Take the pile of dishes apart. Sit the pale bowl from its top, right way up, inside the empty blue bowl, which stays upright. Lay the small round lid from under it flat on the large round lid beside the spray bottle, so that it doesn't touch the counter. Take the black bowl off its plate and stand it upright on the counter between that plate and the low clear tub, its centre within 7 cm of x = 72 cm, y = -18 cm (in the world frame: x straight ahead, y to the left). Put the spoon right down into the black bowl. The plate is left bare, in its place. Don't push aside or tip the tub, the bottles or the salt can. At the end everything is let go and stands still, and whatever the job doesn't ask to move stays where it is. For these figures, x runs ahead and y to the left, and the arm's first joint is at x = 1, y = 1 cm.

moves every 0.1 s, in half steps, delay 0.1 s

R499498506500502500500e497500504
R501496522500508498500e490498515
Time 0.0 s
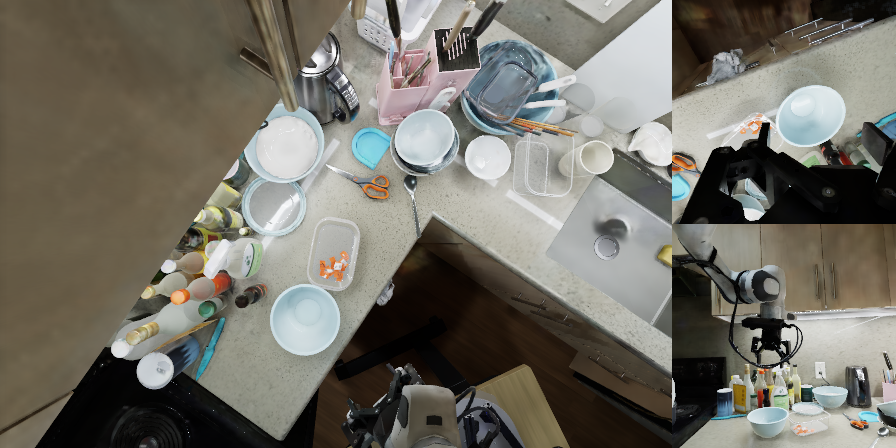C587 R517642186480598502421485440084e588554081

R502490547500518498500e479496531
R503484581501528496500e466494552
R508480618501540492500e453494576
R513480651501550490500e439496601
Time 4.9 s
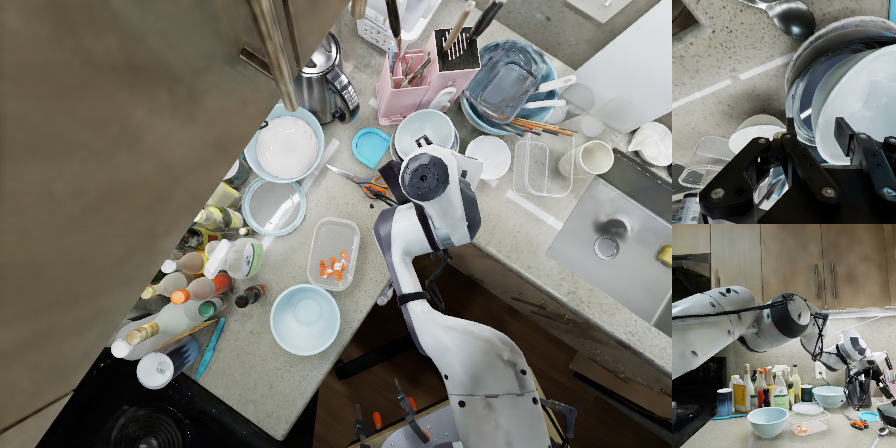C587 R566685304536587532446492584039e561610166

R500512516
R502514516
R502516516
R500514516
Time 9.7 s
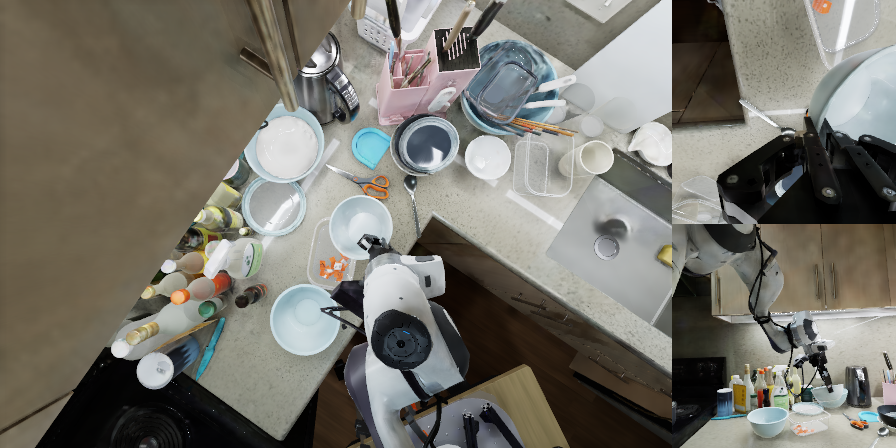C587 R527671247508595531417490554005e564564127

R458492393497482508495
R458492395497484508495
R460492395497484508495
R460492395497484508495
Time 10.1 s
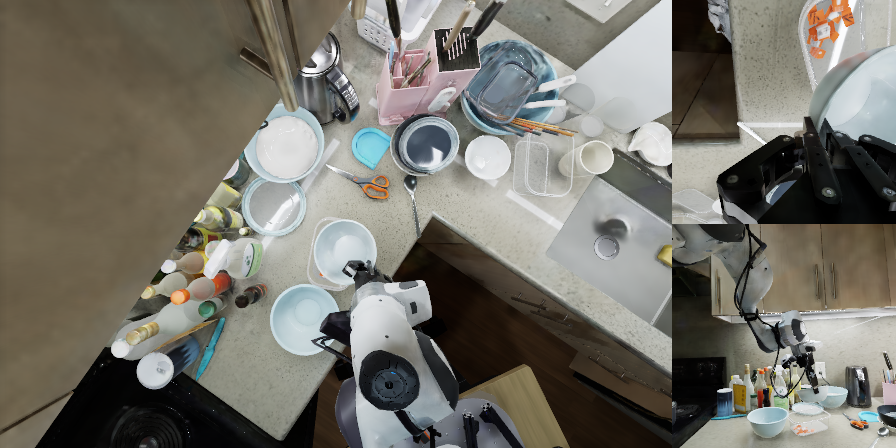C587 R518672235503596529412489546005e565560120

R460492397497484508495
R460492397497484508495
R460492399497484508495
R460492399497484508495
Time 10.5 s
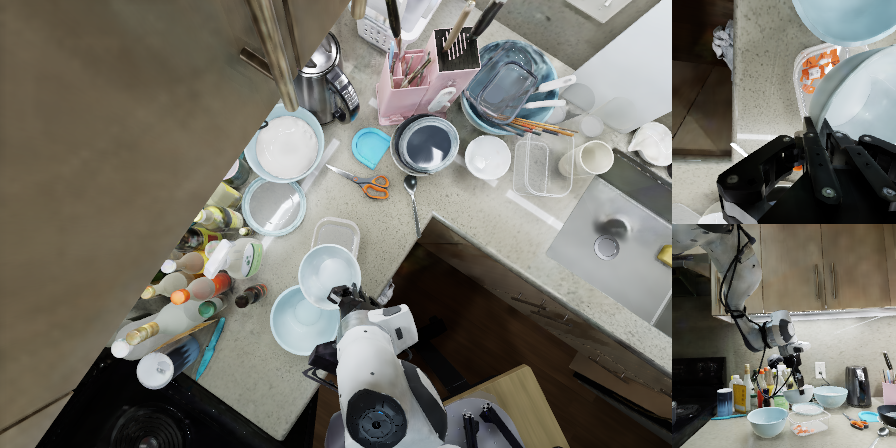C587 R510672221498597526408488538005e566558114

R459494401497484510495
R463494406499484508495
R469492417499486508495
R478492428499490506495
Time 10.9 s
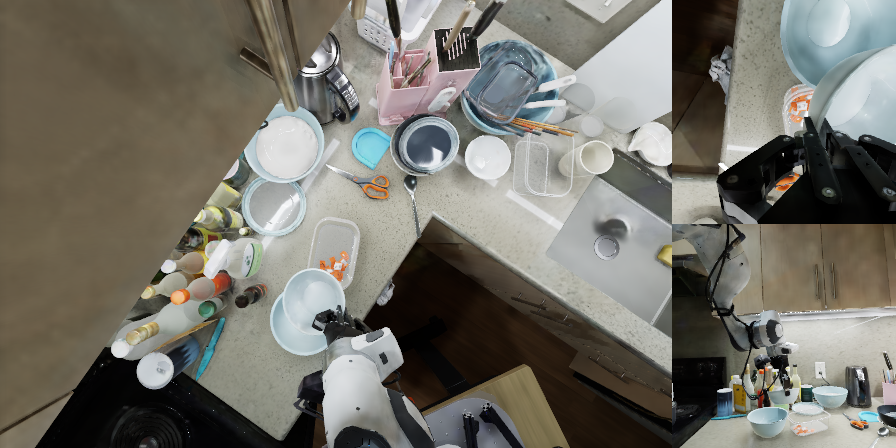C587 R502673209493597523406486530005e567556109

R484490439499492506495
R491492452501494506495
R494492459501496506495
R497492465
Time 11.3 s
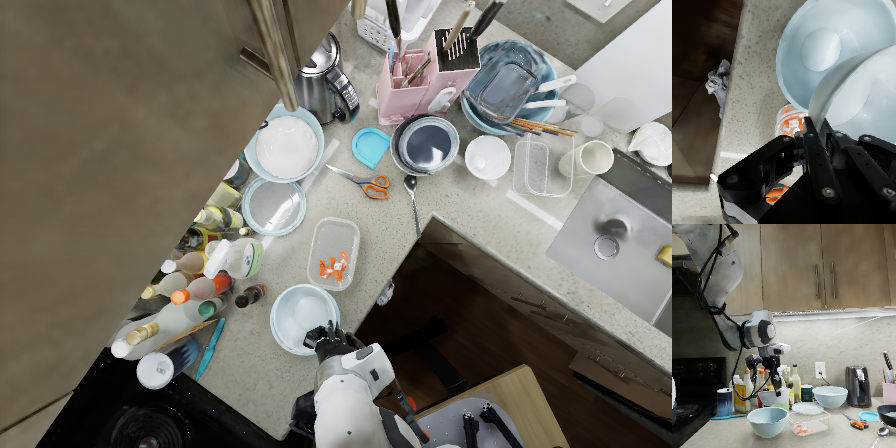C587 R498673202490597521405485526005e568556106

R496492469501498504495
R496492471
R496492471501498504495
R496492471
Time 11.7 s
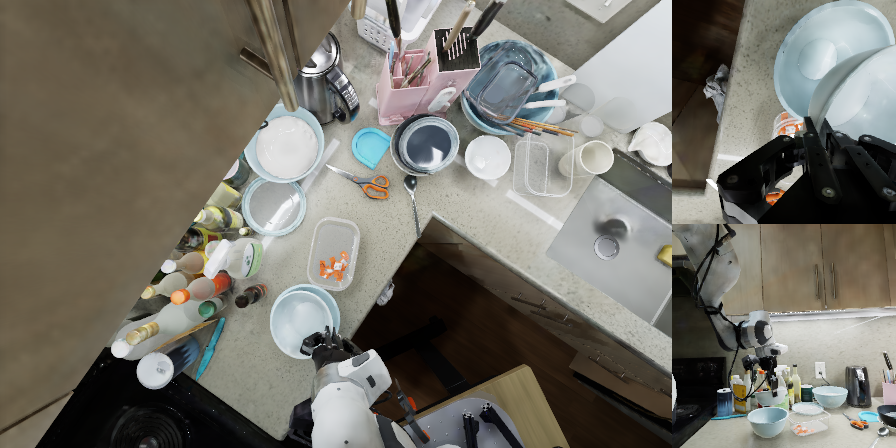C587 R497673200490597521404485524005e569555104

R500490474
R503490480
R506490485
R508490487
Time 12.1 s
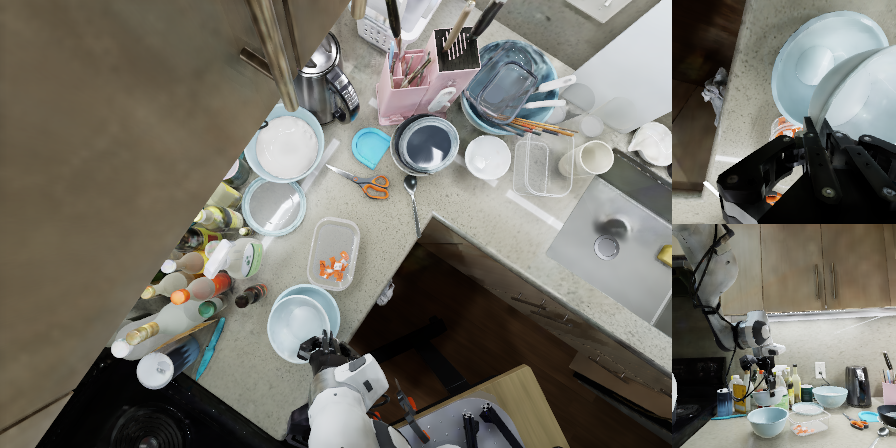C587 R496673198489597521404484523005e569555104

R508492487
R508492487
R508492489
R505494493
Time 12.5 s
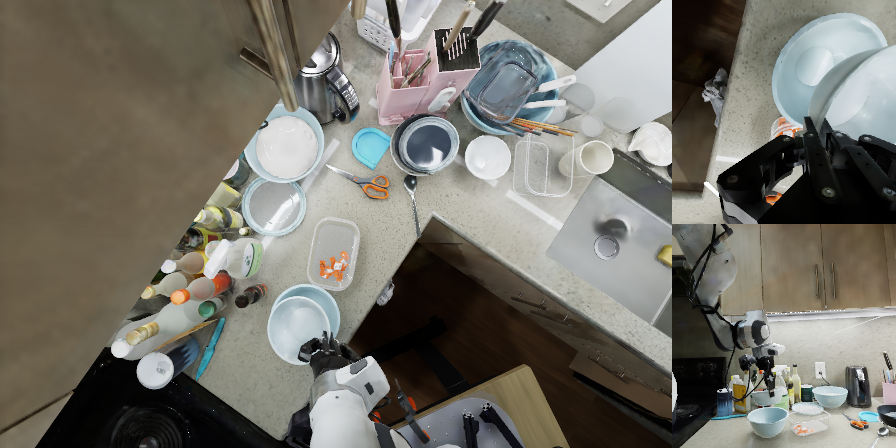C587 R496672197488597521404483523005e570555102

R505496497
hold
hold
R497502504
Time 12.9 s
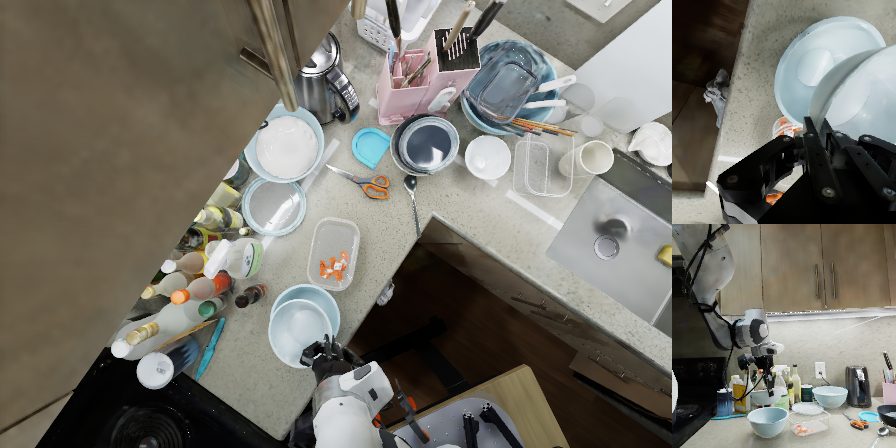C587 R497671196488597522404483523005e571554101

R497502504
R495502503
R497502504
R497502504
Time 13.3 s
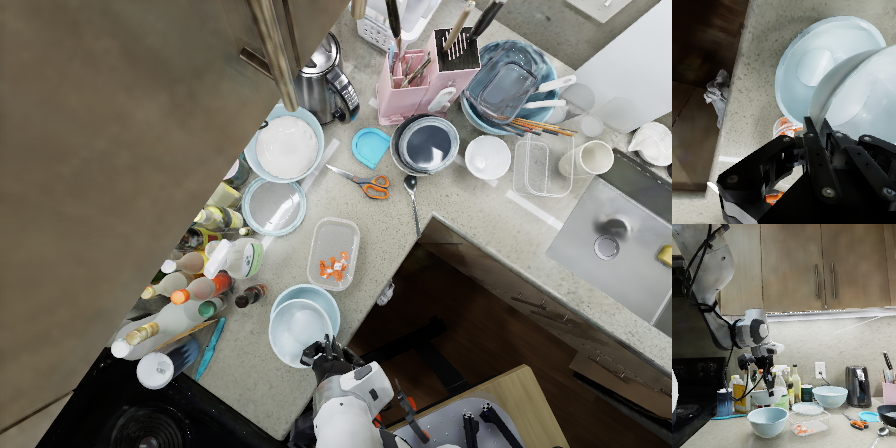C587 R497671196488597522405483524005e571555101

R497502504
R497502504
R497502504
R497526504
R497548504500500502495
R499576504
R502596502
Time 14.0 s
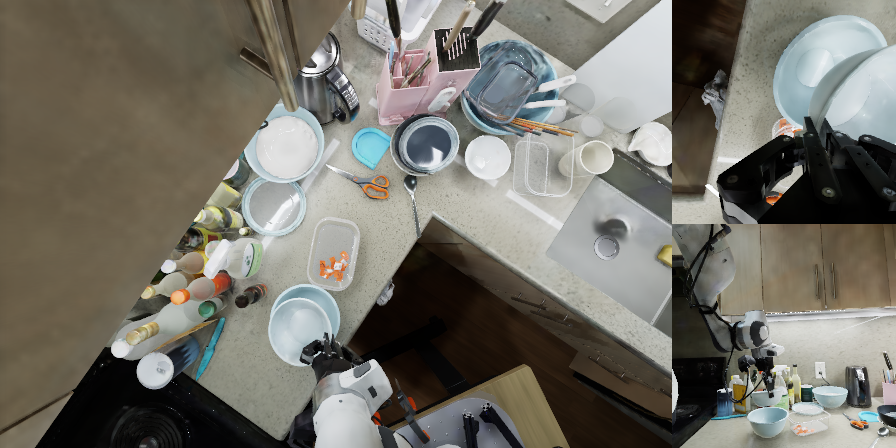C587 R496676196487597522405482524005e569555104

R504594501
R504586501
R504570503
R504556503
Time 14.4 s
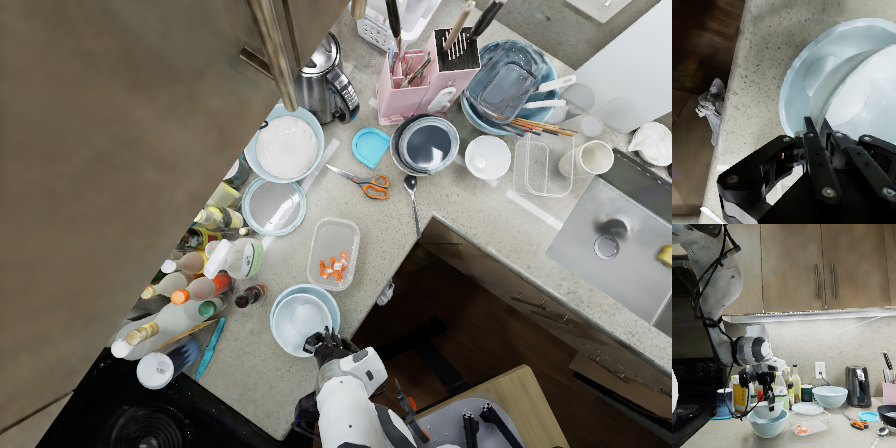C587 R496689196486597521405481525005e564558111

R504538503
R506530501
R506526501
R506518501
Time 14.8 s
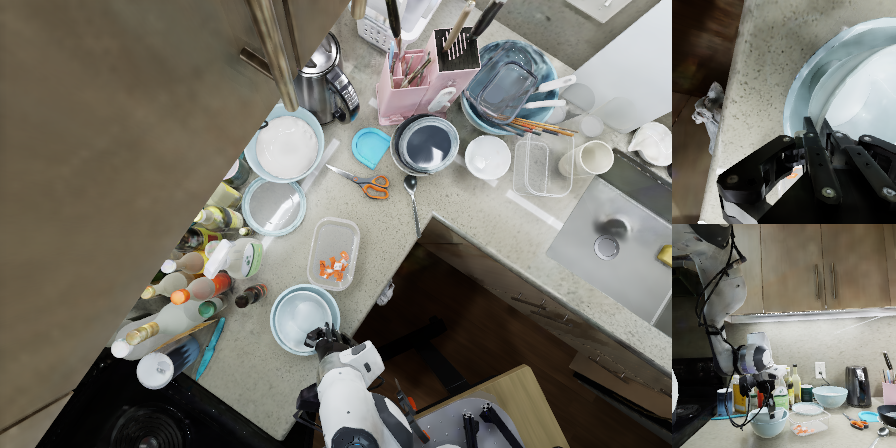C587 R496695197486597521405481525005e561559115

R504518499
R504518499
R504516499
R504518499
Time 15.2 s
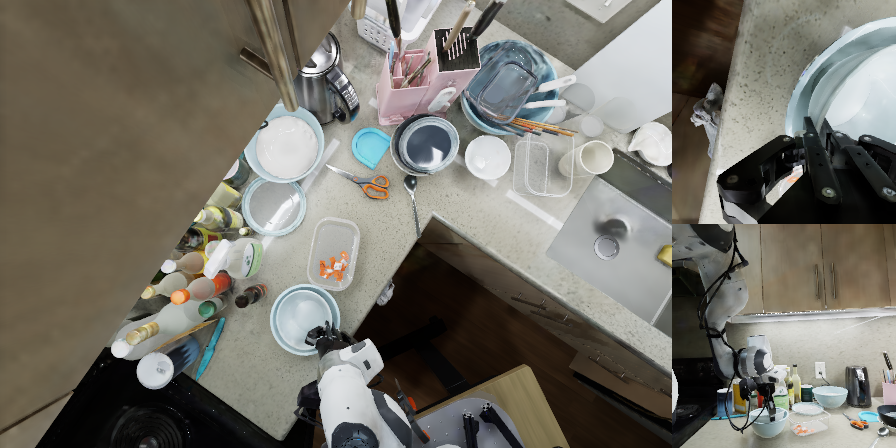C587 R496697197486597521405481525005e560560116

R504518499
R504516499
R504512499
R504506499
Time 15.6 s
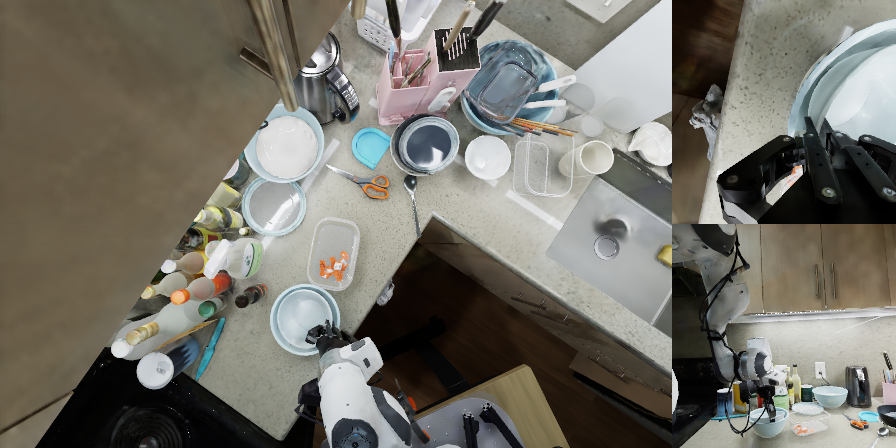C587 R496699197486597521405481525005e559561117

R504502499
R504500499
hold
hold
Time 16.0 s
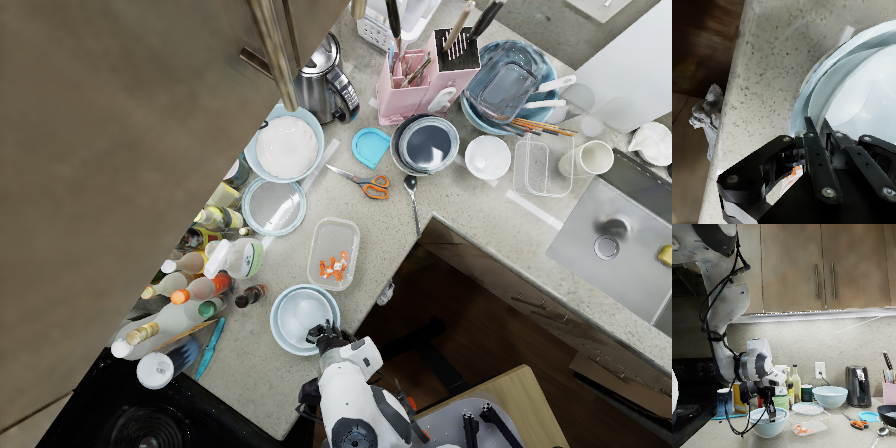C587 R497700197487597521405482524005e559561118

R503500496
hold
hold
hold
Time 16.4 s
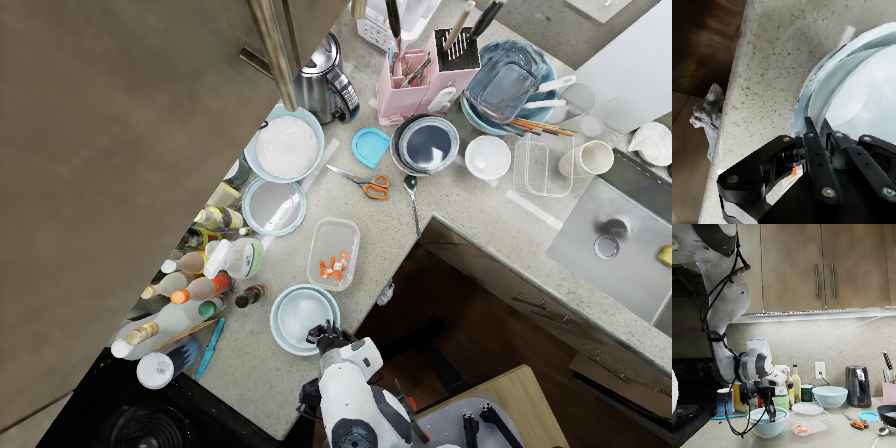C587 R497700197487597521405482524005e559561118

hold
hold
R498498500500500500514
R498498500500500500512
R496498501500500500511
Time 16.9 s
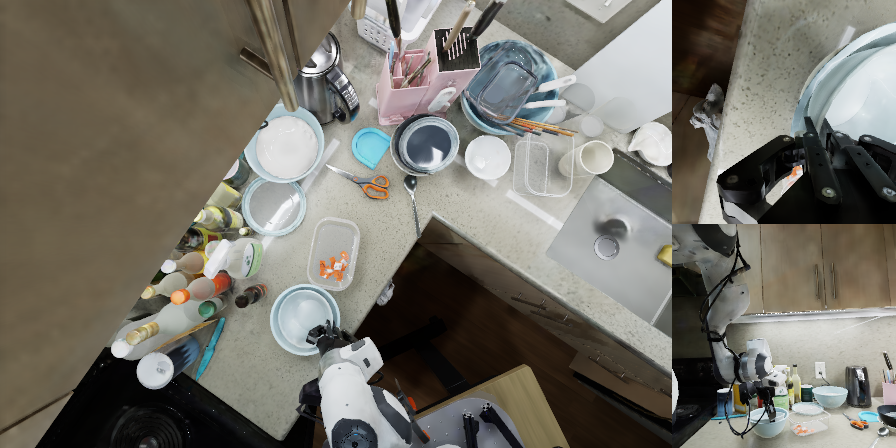C587 R496700197487597522405481524014e559561118

R498498502
R501476496
R505452491
R514414486
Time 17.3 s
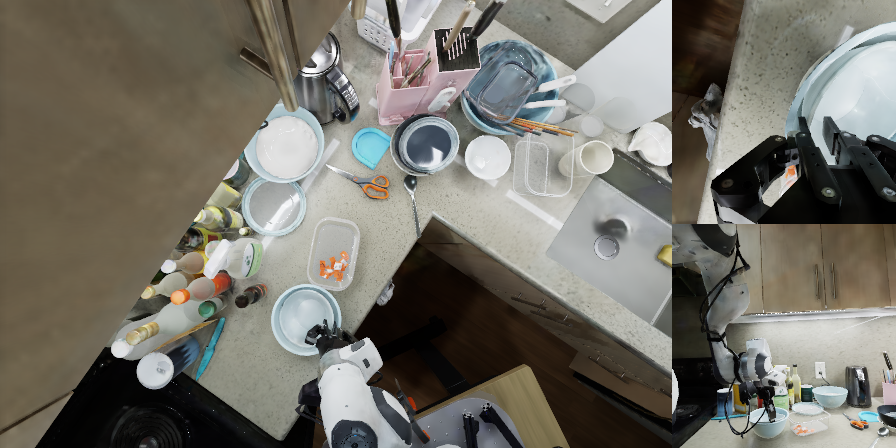C587 R496698197486596522405481524017e561560116

R523384477
R545374498500502498500
R562378521501502496500
R573416545501504496500
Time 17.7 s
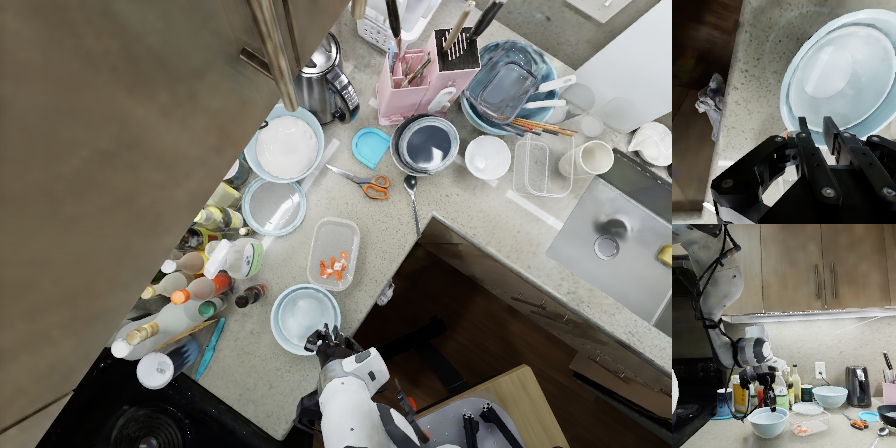C587 R499681199487596525405480526017e567556108

R576454563499504494500
R567482572499504494500
R558498579497502494500
R551502586497502494500
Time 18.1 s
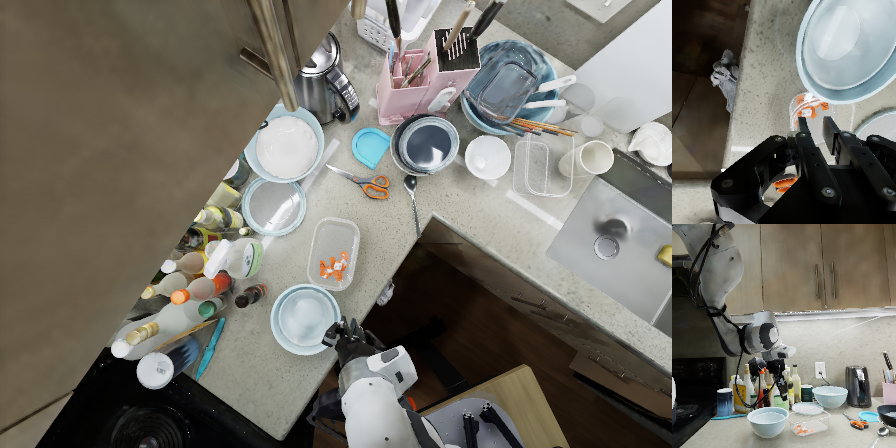C587 R510674208489595528407480529017e571555104

R548504590497502494500
R547506594497502492506
R547508595499502492506
R547508595499502492505
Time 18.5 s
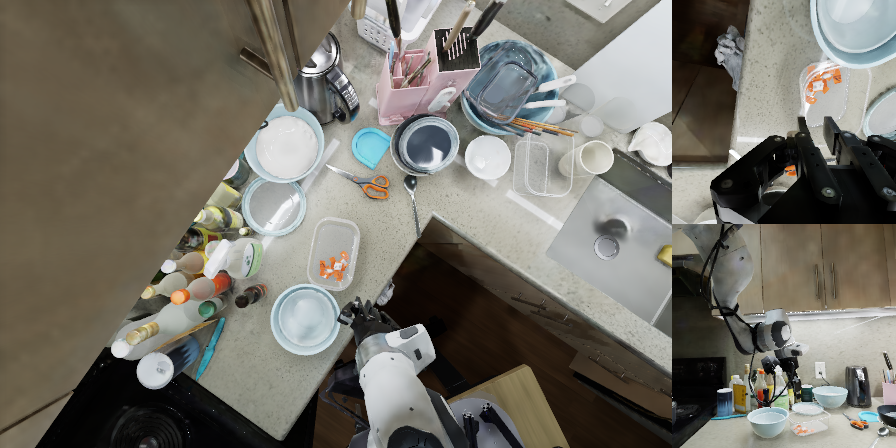C587 R518672220491595530407481533023e571556109

R549508598499502492500
R549506598499502492500
R551506598499500492500
R551506598497500492500
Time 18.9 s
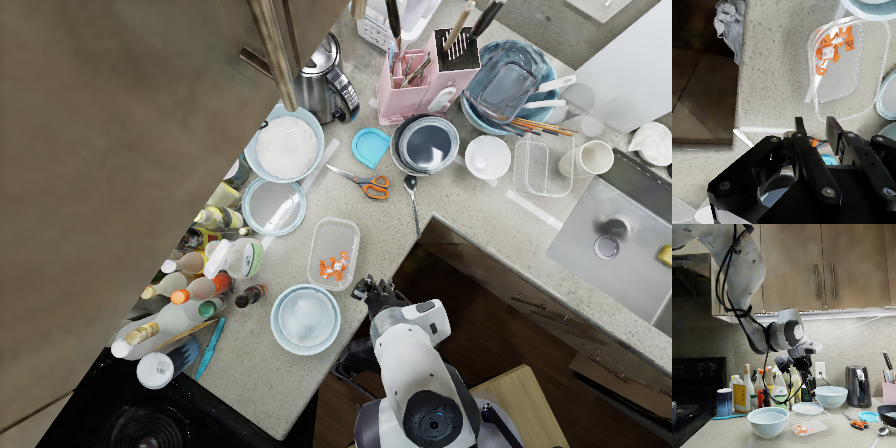C587 R525671232494594533408482536023e569558115

R551508598497500492500
R549508598497502492500
R547510599497502492500
R547510599497502494500
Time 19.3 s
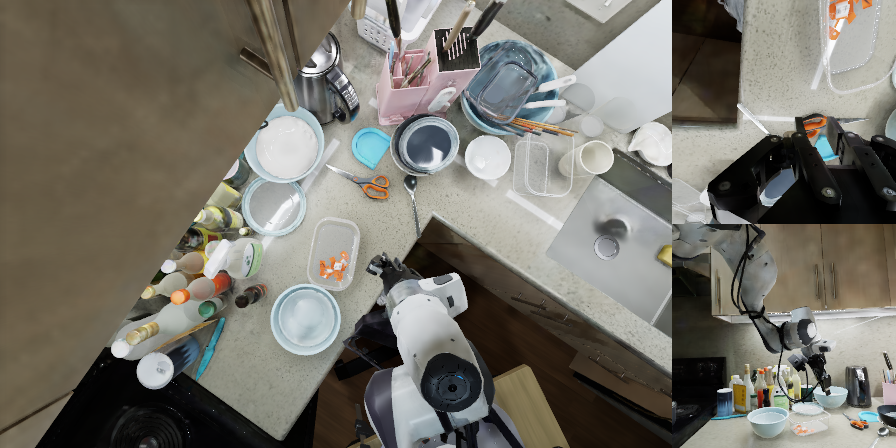C587 R533670245497594535409483538023e568560121

R547510599499502494500
R549510600499502494505
R549512598497502494505
R549512598497502494500
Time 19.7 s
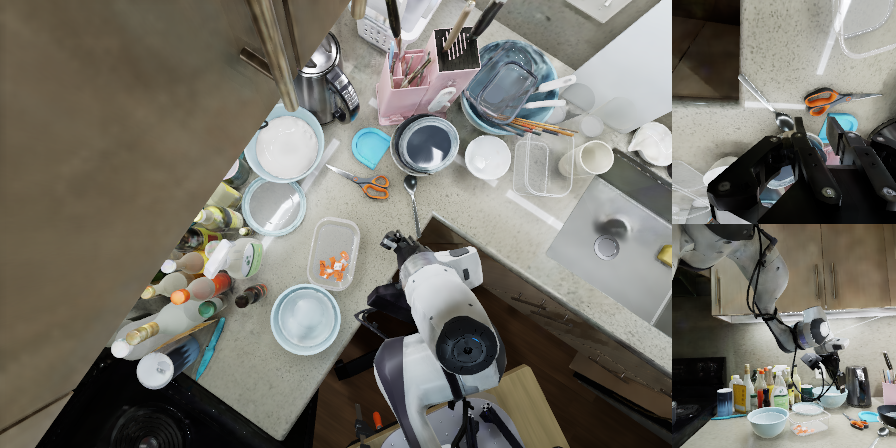C587 R541669257501593538410484541028e567564128

R547512599497502495500
R547514599497502495500
R545514599496502497500
R545516599496502497500
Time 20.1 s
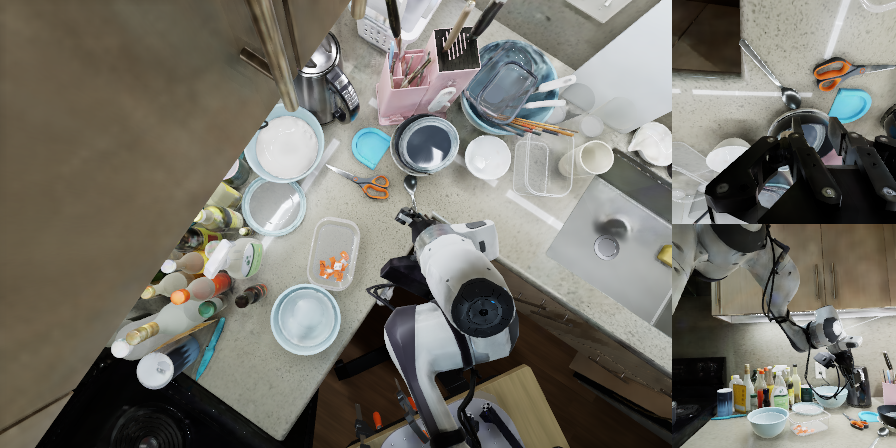C587 R549667270505592539411486544028e567568136

R545516599496502497500
R545516599496502497500
R545516599496502497500
R546516601498502498500
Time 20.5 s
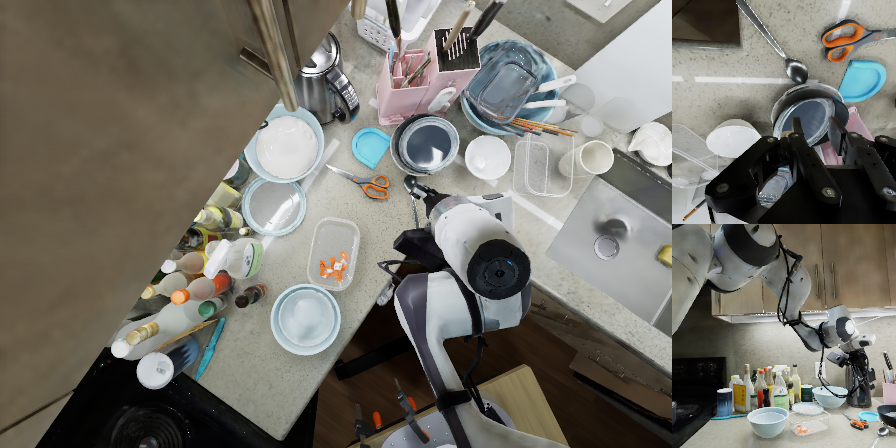C587 R557666282508591541413487547028e567575143

R544518601
R543520597496500497506
R536522588496500499506
R530522577496500499505
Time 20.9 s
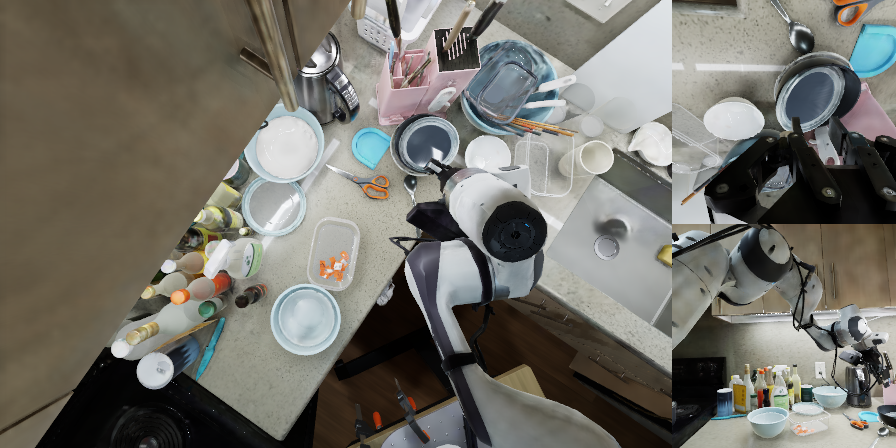C587 R564665295512590542414488549034e567582151

R521522564
R517522553
R514522544496498501500
R511524536495498503500
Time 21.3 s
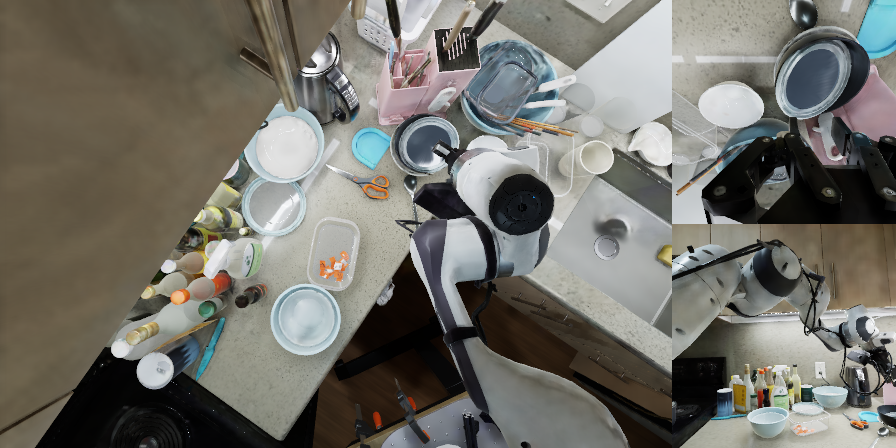C587 R567665302514589543415488551034e568588156

R510524532494498503500
R510524528494498503500
R511524526494496503500
R511524526494496503500
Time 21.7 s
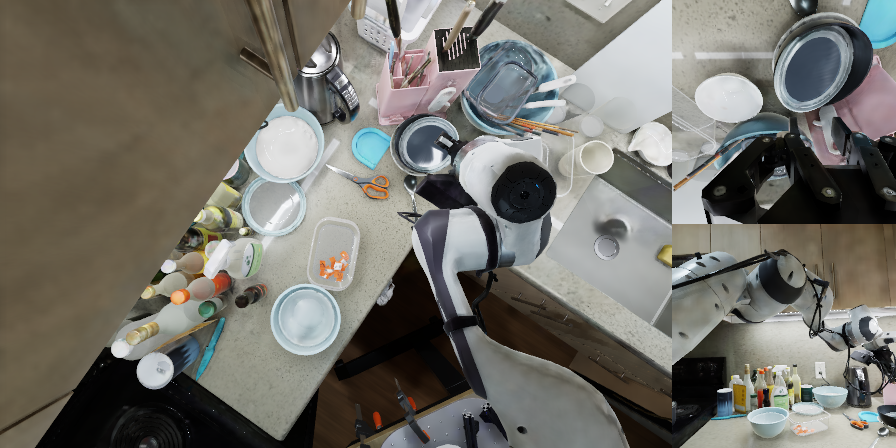C587 R569664305514589544415488552034e568592159

R509526519494496503500
R506526515494496503500
R503528510494496503500
R501526506494494503500
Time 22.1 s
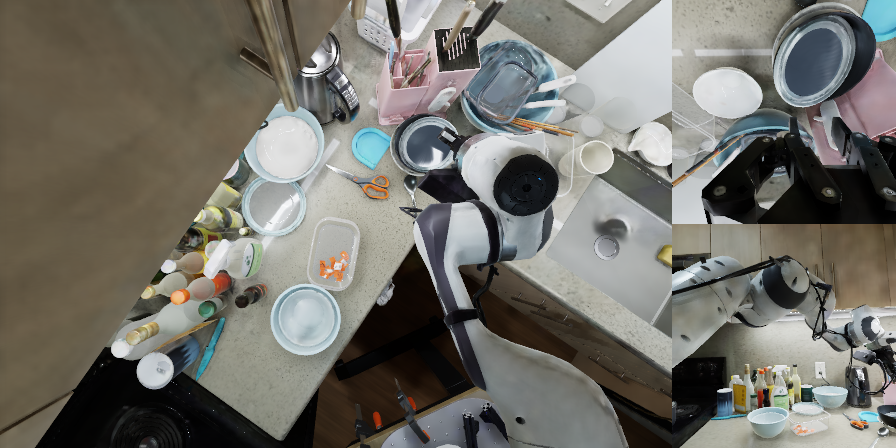C587 R570664307515589544415489552034e569594160

R501526504493496505500
R502526502493496505500
R501522504494496503500
R499516504496496501500
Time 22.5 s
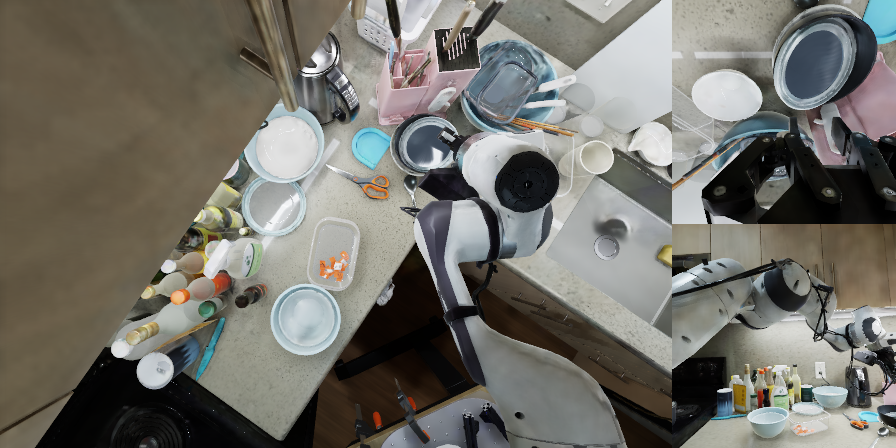C587 R571667307514590542415489551034e569596161

R495508503
R494502501
R496498499
R498496498
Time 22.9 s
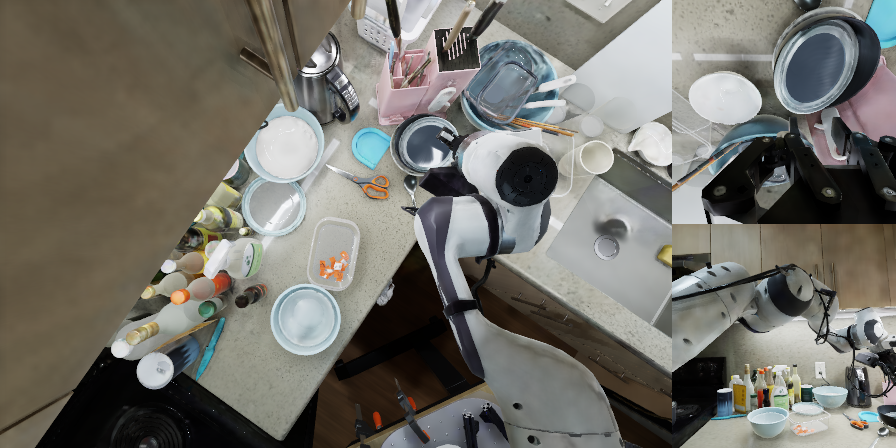C587 R570668308513590542414489550034e569597162

R501498496
R501500496
R501500496
R501500496
R501500496
R501500496
R501500496
R510522489502500502500
R519542482
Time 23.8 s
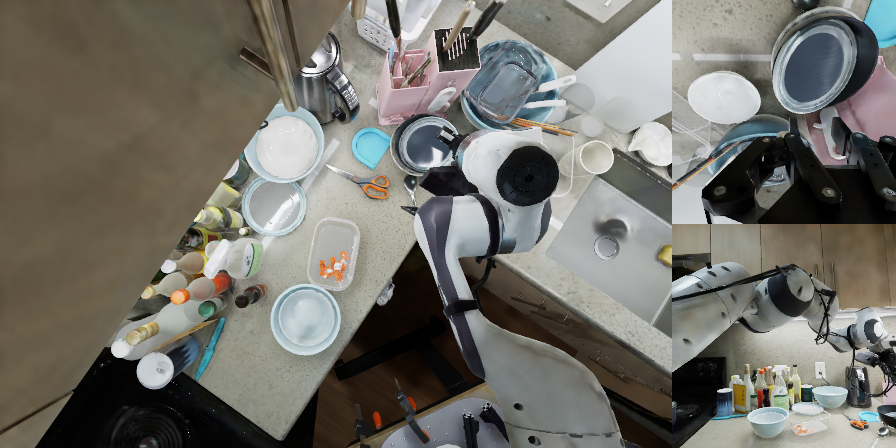C587 R570668308513590541414489550034e570597162

R527566480503500505500
R531580480505500505500
R529576480505500507500
R523570491505498505500
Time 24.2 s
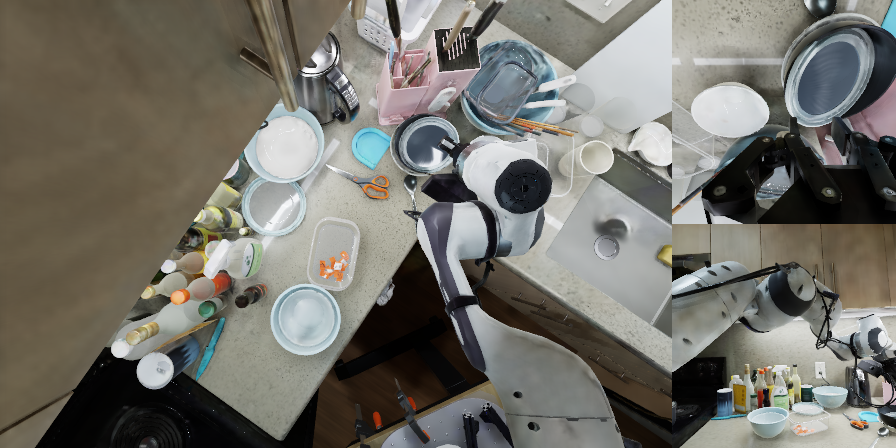C587 R575680306511590542415487551034e571598162

R516558502506498503500
R510548514
R506536517
R503530521
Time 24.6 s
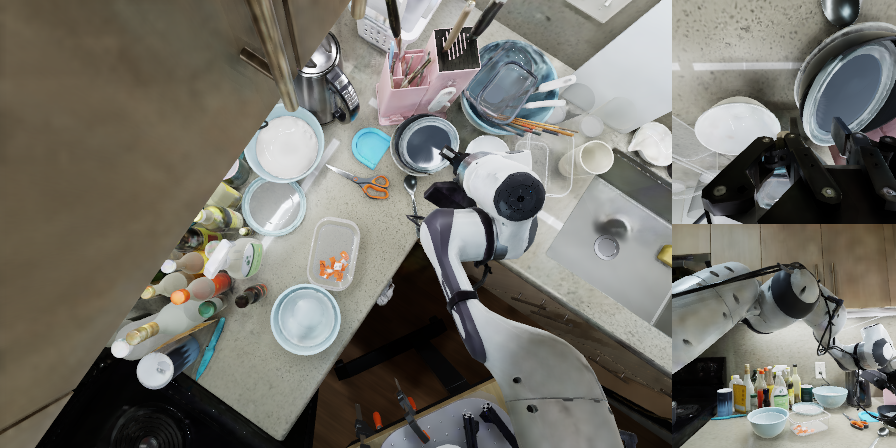C587 R577688305511590541415487551034e572599163

R505524523
R503516525
R504516527506498501500
R504516527506498501500
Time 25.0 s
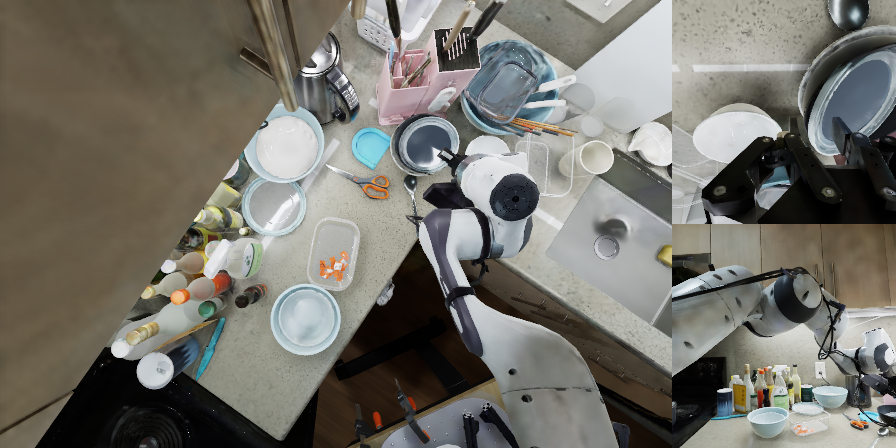C587 R578691305510591541415487551034e573601164

R502514527506500501500
R502516527506500501500
R502516527506500501500
R503514525506498501500
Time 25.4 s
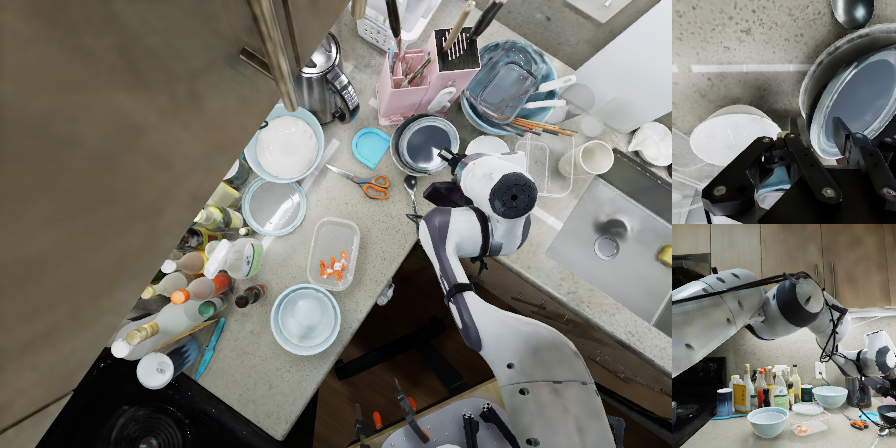C587 R578693306510591541415486551034e573603165

R501510522506498501500
R501506522506498501500
R499502520506500501500
R499500520506500501500
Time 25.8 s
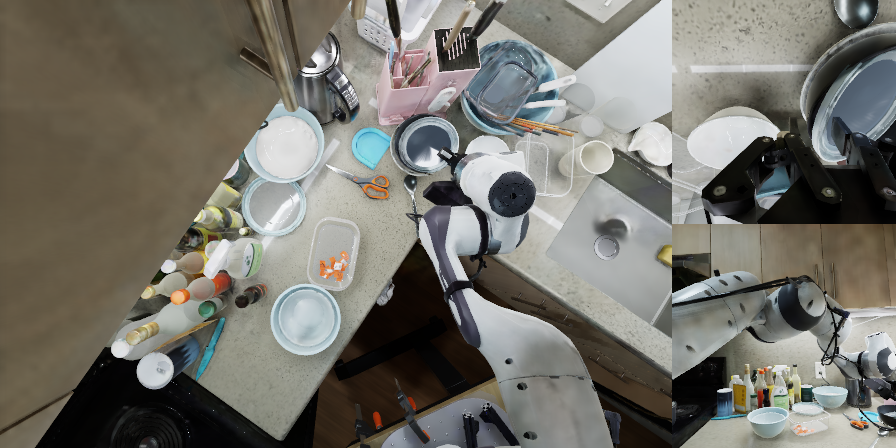C587 R579694307510591541415486551034e573605166

R499500518
R500502516
R500502514
R501502510
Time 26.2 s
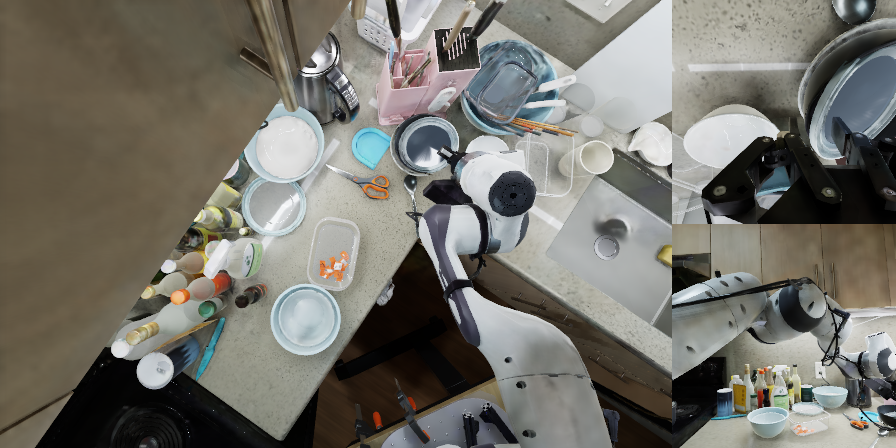C587 R578694308510590543415485551034e574606166

R501502506
hold
hold
hold
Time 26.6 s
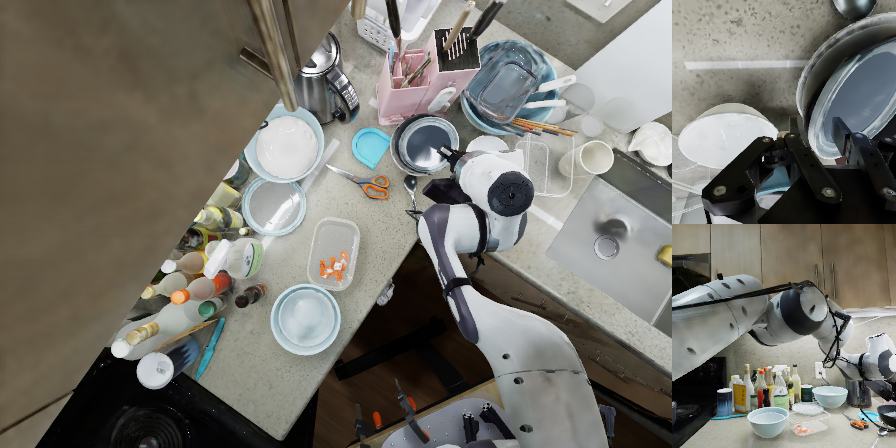C587 R579695309509589544415484550034e574607167

hold
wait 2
R500500498500500498466
R500500498500500498466
R500500498500500498468
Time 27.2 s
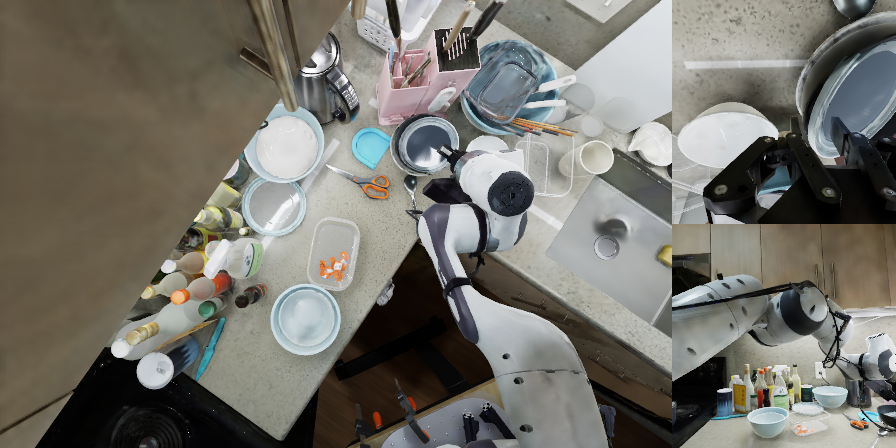C587 R579694310509589544415484550022e574607167

R500500498500500498478
R501500496498500498487
R501500496498500498487
R501476492498500498487
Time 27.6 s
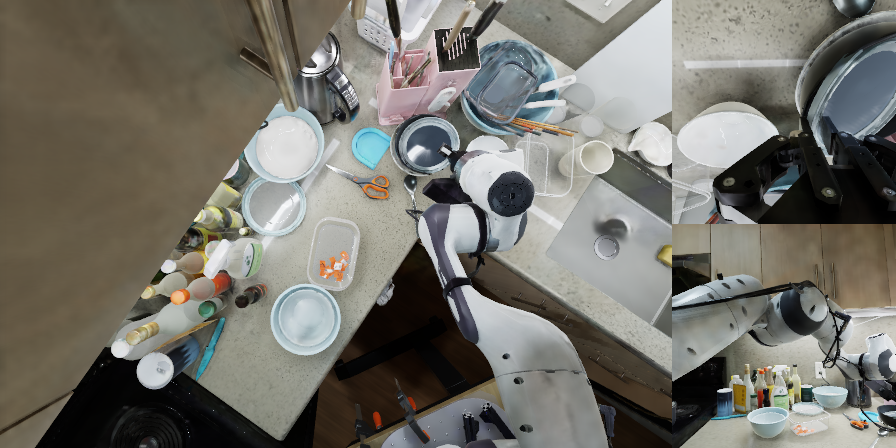C587 R579694310509589544415484550013e574606166

R500452488
R495414477498498500490
R489380466
R467390445494492501490
R446412428492488503490
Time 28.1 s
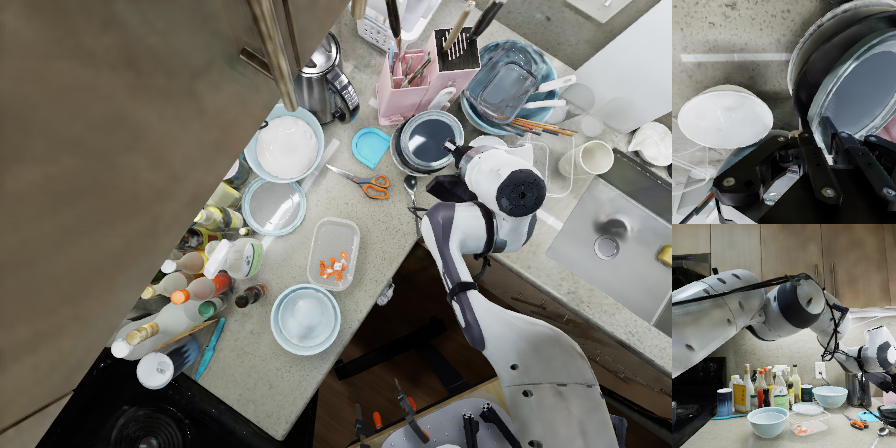C587 R577682310509588547414483549013e573601164

R433442420489486505490
R419474416489484507490
R415494415489482507490
R413504417489480509490
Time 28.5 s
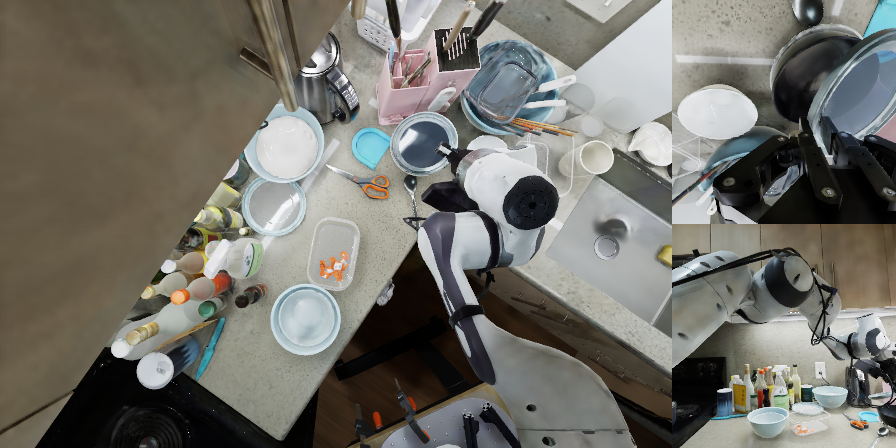C587 R567675303504589545411483542013e571591159

R412506423491480509490
R413502427495480509490
R415500429495480509490
R413498429497480510490
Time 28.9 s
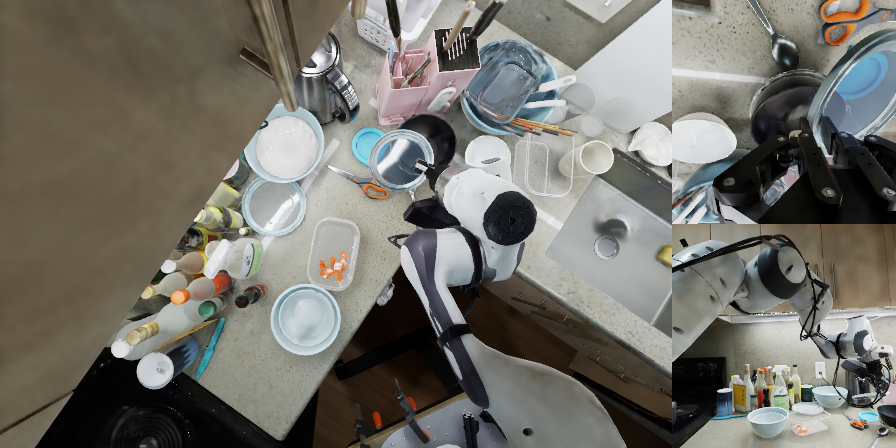C587 R553677294496591541408481534013e570586155

R413498429497480510490
R413496429497480508490
R415498431495480507490
R414498433495480507490
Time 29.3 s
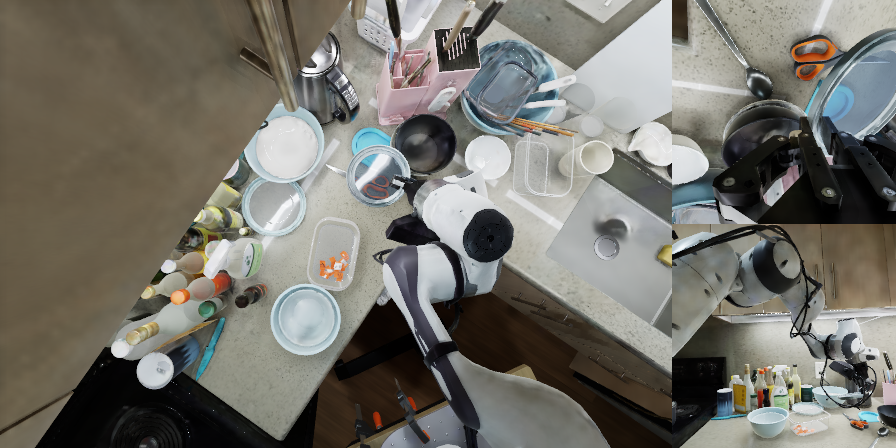C587 R540679287489592538406478525013e569583152

R414498437497480510490
R413500441497482510490
R413504445497482510490
R414506448497482508490
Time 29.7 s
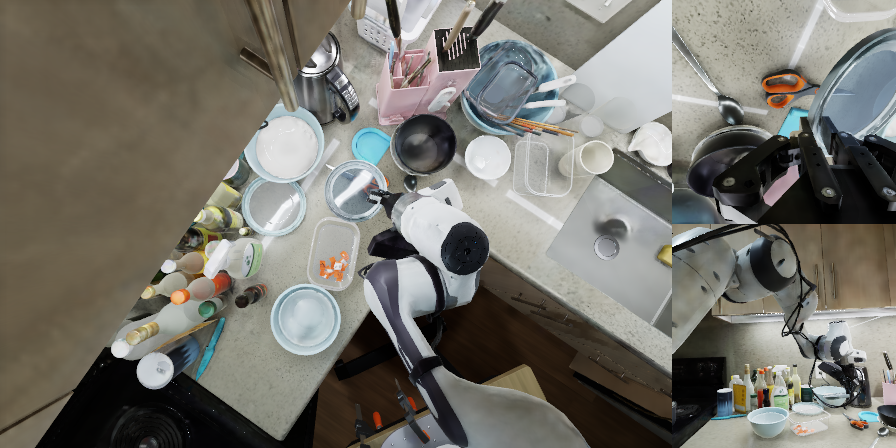C587 R526681279482592535405475516013e568581151

R414508454497480508490
R413512457497480508490
R410514463497480510490
R409520471499482510490
